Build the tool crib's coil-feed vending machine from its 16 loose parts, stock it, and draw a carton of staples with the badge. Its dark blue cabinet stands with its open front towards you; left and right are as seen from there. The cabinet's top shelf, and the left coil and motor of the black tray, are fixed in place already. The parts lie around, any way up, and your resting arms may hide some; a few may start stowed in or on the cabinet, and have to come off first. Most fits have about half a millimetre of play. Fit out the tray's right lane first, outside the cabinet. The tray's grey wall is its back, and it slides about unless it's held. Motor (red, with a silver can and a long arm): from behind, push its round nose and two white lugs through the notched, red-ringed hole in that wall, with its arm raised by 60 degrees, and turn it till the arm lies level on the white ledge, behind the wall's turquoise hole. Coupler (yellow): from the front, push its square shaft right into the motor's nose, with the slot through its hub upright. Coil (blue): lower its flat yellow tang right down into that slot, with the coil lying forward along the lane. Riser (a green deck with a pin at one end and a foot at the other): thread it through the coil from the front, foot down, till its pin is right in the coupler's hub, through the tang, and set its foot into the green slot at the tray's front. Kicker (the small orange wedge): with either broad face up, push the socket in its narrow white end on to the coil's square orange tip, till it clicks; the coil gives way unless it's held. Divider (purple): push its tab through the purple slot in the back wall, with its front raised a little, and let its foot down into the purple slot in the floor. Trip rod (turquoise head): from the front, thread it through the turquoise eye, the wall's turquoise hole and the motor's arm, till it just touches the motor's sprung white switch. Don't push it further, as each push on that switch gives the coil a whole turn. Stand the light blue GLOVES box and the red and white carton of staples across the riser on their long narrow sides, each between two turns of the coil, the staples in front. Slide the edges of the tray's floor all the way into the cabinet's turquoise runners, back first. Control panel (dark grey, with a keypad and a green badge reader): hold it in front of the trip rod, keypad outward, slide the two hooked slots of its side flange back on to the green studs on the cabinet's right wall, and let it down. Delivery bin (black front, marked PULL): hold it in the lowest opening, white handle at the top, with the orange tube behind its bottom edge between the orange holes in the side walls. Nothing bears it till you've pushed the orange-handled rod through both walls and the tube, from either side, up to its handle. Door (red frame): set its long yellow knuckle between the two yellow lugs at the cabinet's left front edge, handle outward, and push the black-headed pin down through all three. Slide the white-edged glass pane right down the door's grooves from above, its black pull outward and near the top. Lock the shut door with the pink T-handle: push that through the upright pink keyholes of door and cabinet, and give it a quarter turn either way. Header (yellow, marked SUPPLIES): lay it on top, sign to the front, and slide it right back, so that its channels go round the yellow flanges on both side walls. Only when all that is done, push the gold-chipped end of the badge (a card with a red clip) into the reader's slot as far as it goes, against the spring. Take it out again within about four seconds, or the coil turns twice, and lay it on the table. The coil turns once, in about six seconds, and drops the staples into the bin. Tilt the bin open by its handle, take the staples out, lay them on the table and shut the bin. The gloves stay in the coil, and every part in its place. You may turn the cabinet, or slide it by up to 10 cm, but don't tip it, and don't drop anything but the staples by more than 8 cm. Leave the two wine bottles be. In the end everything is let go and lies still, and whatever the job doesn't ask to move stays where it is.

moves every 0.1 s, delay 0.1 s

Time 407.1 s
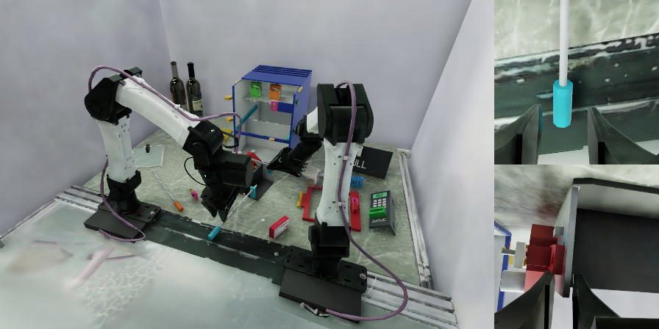C536 R523650448453584526463507408009 L483646387517594529585501447028

R500512501
R501514501
R501512501
R501510501
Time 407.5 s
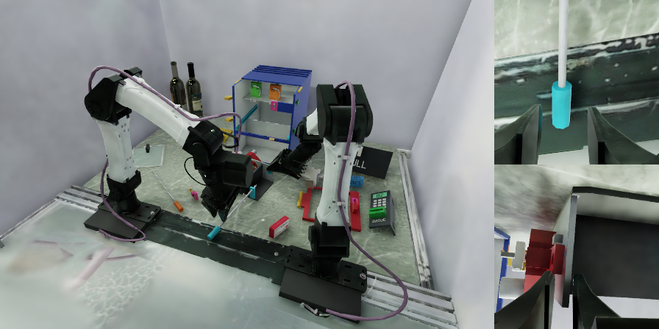C536 R522652448452584526463507408009 L483646387517594529585501447028

R501508502
R501507502
R502508502
R502507502
R502507502
R502507501
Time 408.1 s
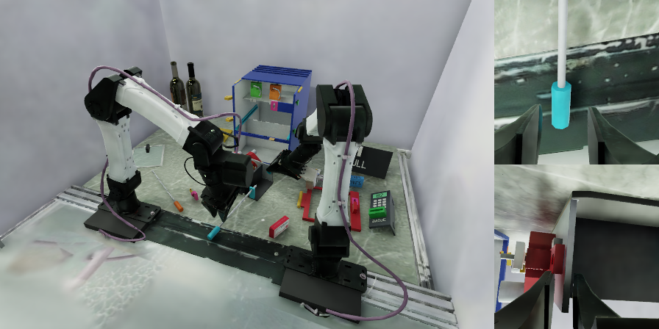C536 R522652448451584526463507407009 L483646387517594529585501447028

R503507501
R503507501
R503507501 L500508505498502497492
R503507501 L501515508496504495492
R503507501 L502518510494505493494
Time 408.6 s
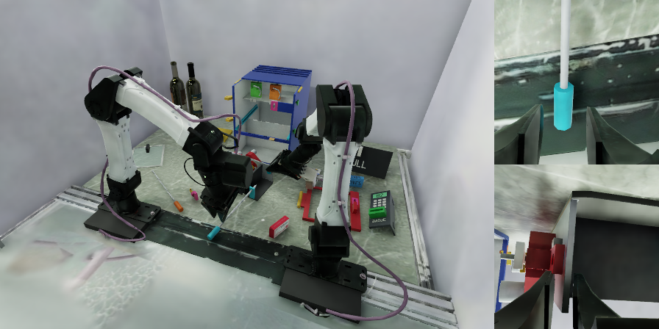C536 R522652448451583526463507407009 L481648388516594530585503447023

R503507501 L511505505493504491500
R503507501 L519499501493503490500
R503507501 L520498497494503491500
R503507501 L516502498495502493500
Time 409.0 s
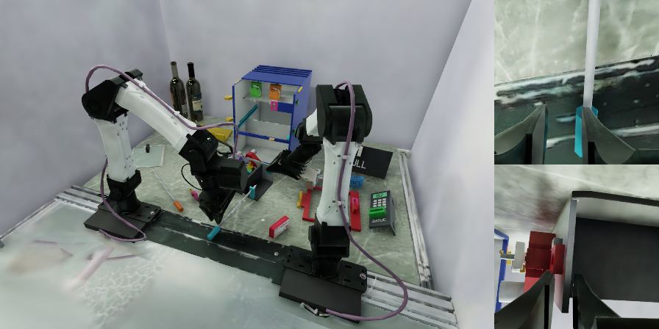C536 R522652448451583526463507407009 L480654390518594528583500445020

R503507501 L512502499496501495500
R503507501 L512502500496501496500
R503507501 L512504500497501496500
R503507501 L511506501497501497500
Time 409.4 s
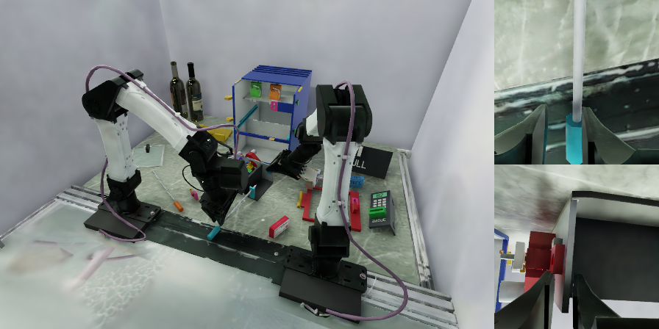C536 R522652448451583526463507407009 L482655390521594526583497444020

R503507501 L509509501497501498500
R503507501 L509507501497501498500
R503507501 L508505500497501498500
R503507501 L508502500497501498500
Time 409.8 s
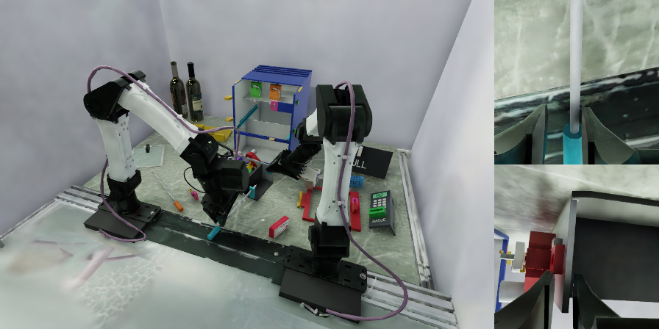C536 R522652448451583526463507407009 L482656391521594526583497444020

R503507501 L507501499497501498500
R503507501 L506502499497501498500
R503507501 L506501499497501498500
R503507501 L506501500
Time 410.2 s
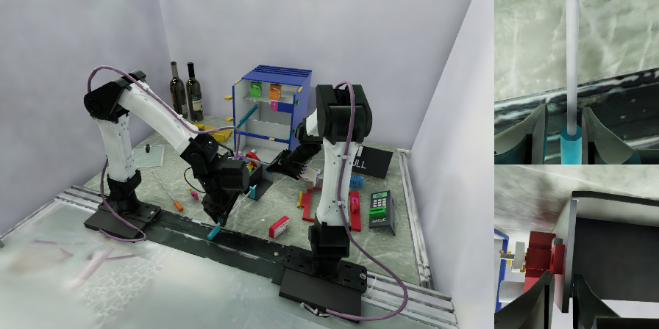C536 R522652448451583526463507407009 L483657391522594525582496444020

R503507501 L505500499
R503507501 L503500499
R503507501
R503507501
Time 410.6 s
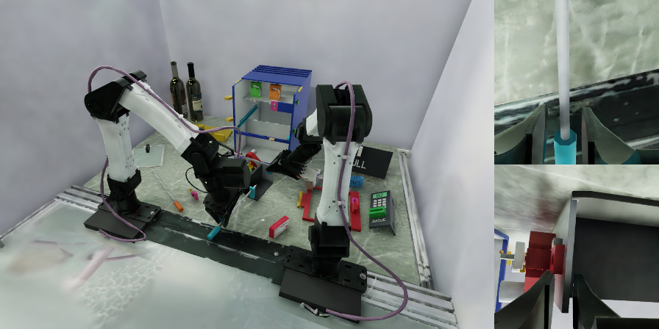C536 R522652448451583526463507407009 L484657391523594523582494443020

R503507501
R503507501
R503507501 L499500500501499500480
R503507501 L499500500501499500480
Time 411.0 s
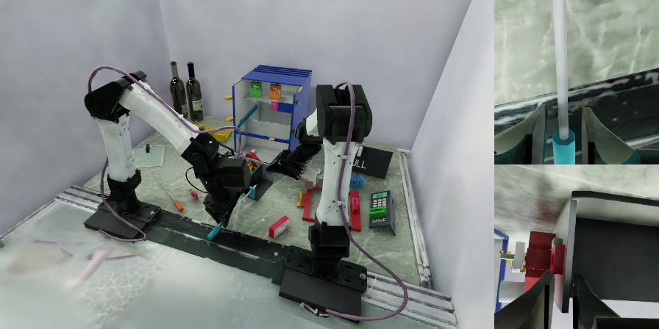C536 R522652448451583526463507407009 L484657391524594523582493443016

R503507501 L499500500501499500488
R503507501 L499500500501500500495
R503507501 L499500501501500500495
R503507501 L499500501501500500495
R503507501
R503507501
R503507501
R503507501
R503507501
R503507501
R503507501
R503507501
R503507501 L501495501498499502495
R503507501 L502491501495498503495
R503507500 L504487500492498505495
R503507500 L506483500490498506495
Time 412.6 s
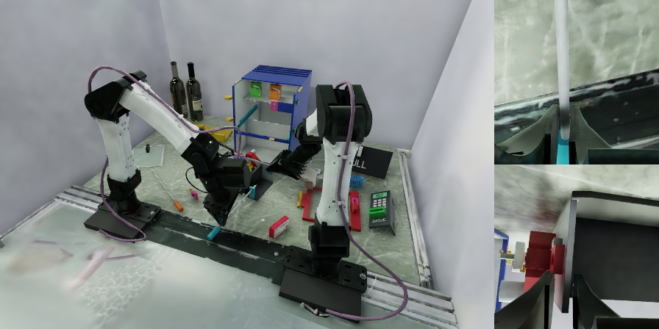C536 R522652448451583526463507407009 L484656391523595522582494443006

R503507500 L509486506492499505495
R503507500498501497500 L509490510494500504495
R503506499 L510494514496501503495
R503506499 L512495515496501502495
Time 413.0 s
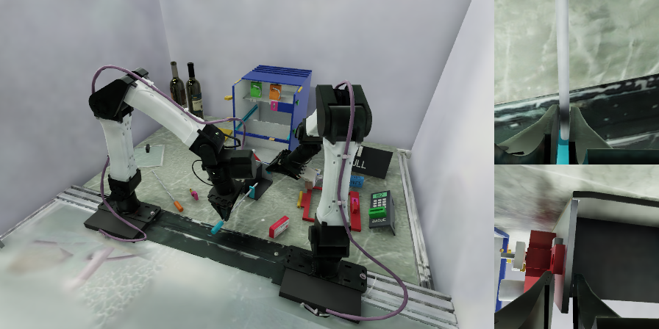C536 R522652449450583526463507407009 L487654394519596518584493446006

R503506499 L513495516496502501495
R503506499498501498500 L513495516496502501495
R503506499498501497500 L513495516497502501495
R504506499498501497500 L512495514497502501495
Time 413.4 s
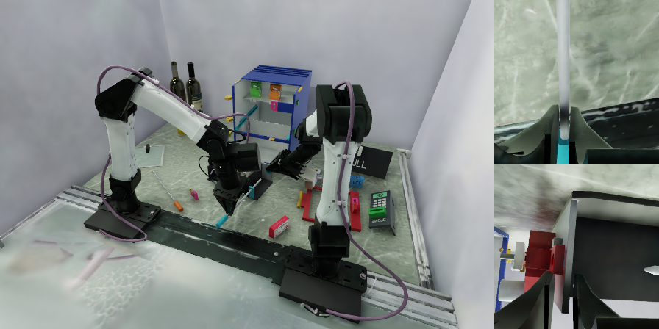C536 R522652449450583526463507407009 L490654399518597518584494446006

R504506499498501497500 L510496511497502501495
R504506499498501497500 L507495507497502501495
R504506499498501497500 L507495505497501501495
R504506499498501497500 L507495506497501501495
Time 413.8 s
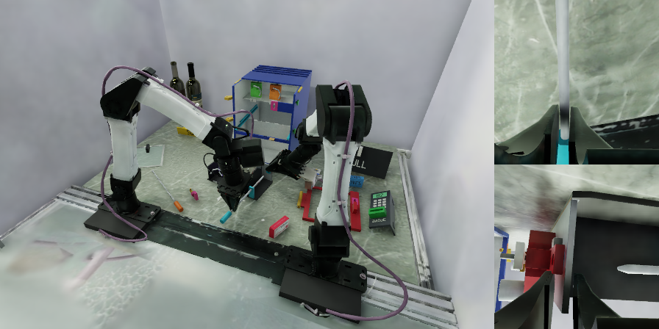C536 R521652449450583526463507407009 L492654403518597518584494446006

R504506499498501497500 L508495507497501501495
R504506499498501497500 L508496508497501500495
R504506498498501497500 L508496507497501500495
R504506499498501497500 L506496504497501500495
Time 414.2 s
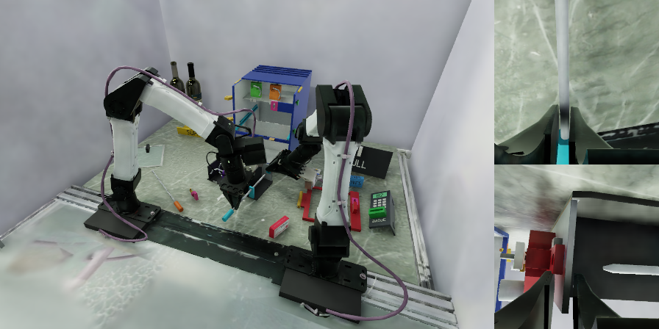C536 R521652449450583526463507407009 L494654405518597518584494446006

R504506499498501497500 L506496503497501500495
R504506499498501497500 L505496502497501500495
R504506499498501497500 L505496501497501500495
R504506498498501497500 L505496501497500500495
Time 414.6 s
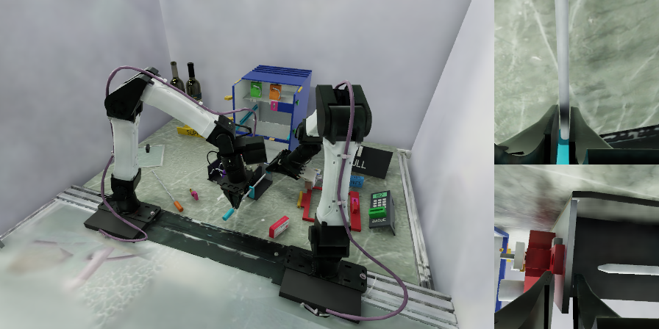C536 R521652449450583526463507407009 L494654406518597518584494445006

R504506498498501497500 L505496500497500500495
R504506498498501497500 L504496500497500500495
R504506499498501497500 L502496498
R504506498498501497500 L501497497
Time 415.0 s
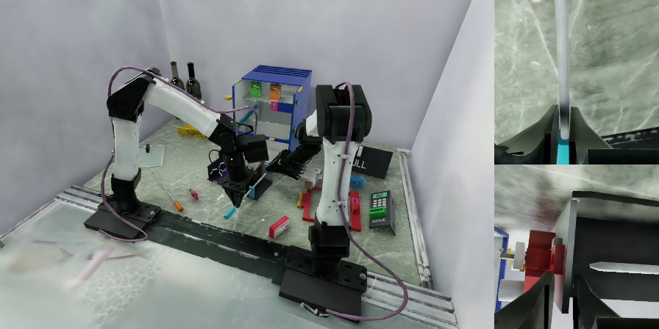C536 R521652449450583526463507407009 L495654407517597516584494446006

R504506499498501497500 L501497497
R504506498498501497500 L502498498
R504506498498501497500 L503498498
R504506498498501497500 L503498499
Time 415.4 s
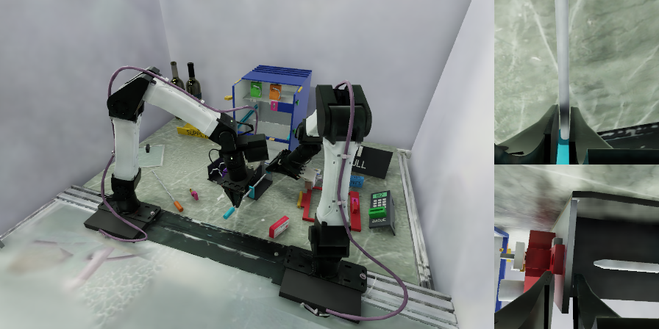C536 R521652449450583526463507407009 L494653406517597515584494446006

R504506498498501497500 L502499499
R504506498498501497500 L503499499
R504506499498501497500 L502499499
R504506499498501497500 L502499499
R504506498498501497500 L503499499
R504506498498501497500 L502499499
R504506499498501497500 L502499500
R504506498498501497500 L502499500
R504506498498501497500 L502499500
R504506498498501497500 L502499500
R504506499498501497500 L502499500
R504506499498501497500 L502499500
R504506498498501497500 L504499503
R504506498498501497500 L505499505
R504506499498501497500 L506499507
R504506499498501497500 L508499508
R504506498498501497500 L509499510
R504506498498501497500 L509500511
R503506498498501497500 L509500511
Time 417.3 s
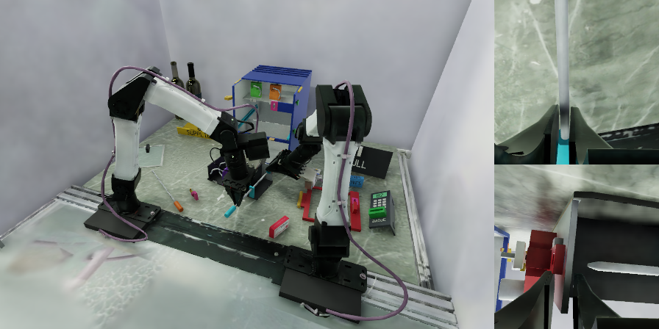C536 R522652449450583527463508407009 L495653407517597515584493446006

R503506498498501498500 L508501511
R504506498497501498500 L508501511
R503506497497501498500 L508501511
R503506497497501498500 L508501511
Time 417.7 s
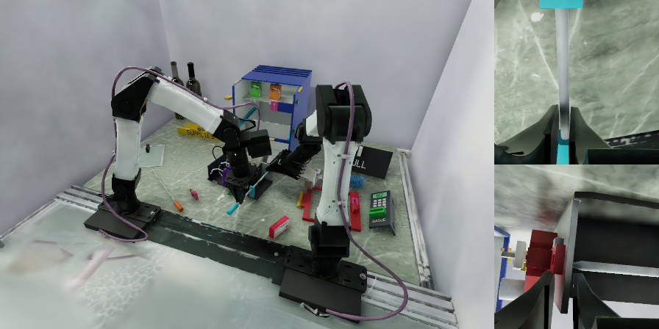C536 R522652449450582527463508407009 L497653410517597515584493446006

R503506497497501498500 L508501511
R503506497497501497500 L507501509
R504506498497501497500 L505501507
R504506497497501497500 L503501504
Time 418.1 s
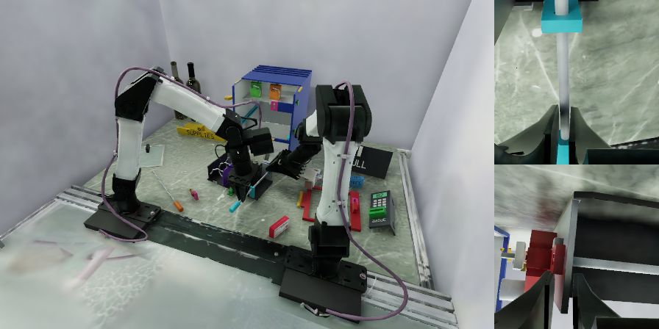C536 R522652449450582527463508407009 L499653412518597515584493446006

R504506497497501497500 L503501503
R504506497497501497500 L503501503
R504506497497501497500 L503501503
R504506497497501497500 L502501502
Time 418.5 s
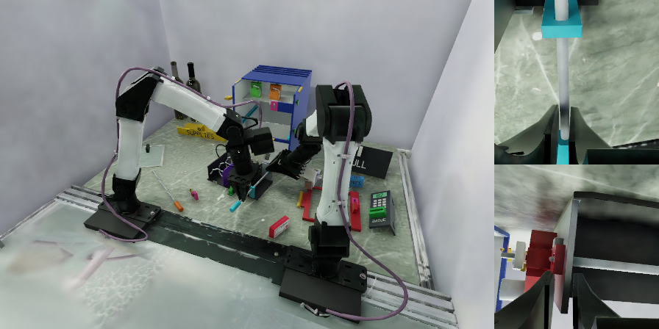C536 R522652449450582527463508407009 L499653412517597515584493446006

R504506498497501497500
R504506498497501497500
R504506497497501497500
R504506497497501497500 L501501501
R504506498497501497500 L502501502
R504506498497501497500 L503501503
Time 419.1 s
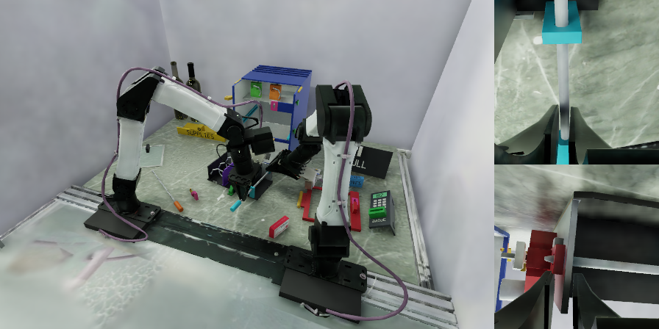C536 R522652449450582527463508407009 L499653413517597515584493446006

R504506498497501497500 L503501504
R504506498497501497500 L503500504
R504506498497501497500 L503500504
R504506498497501497500 L503500503
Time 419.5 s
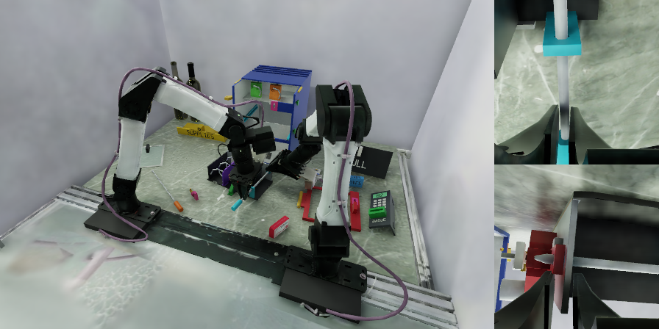C536 R521652449450582527463508407009 L500653414517597515584494446006

R504506498497501497500 L503500503
R504506498497501497500 L501500501
R504506498497501497500
R504506498497501497500
